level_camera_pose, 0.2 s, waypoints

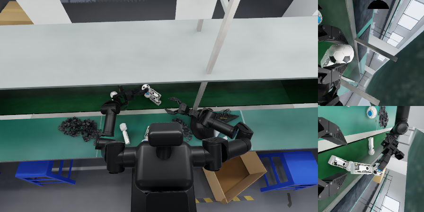R 57 1153 612, -84 30 46, 37 -32 87, 78. L -110 1091 722, 87 6 48, 45 -49 -74, 52. Camera 1290, 0 89 46, 100 1 0
R514788403416530546537468587078 L473773431587506548545451426052

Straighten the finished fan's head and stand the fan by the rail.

R497785402412539527520479596077 L457772431584511553554468422011
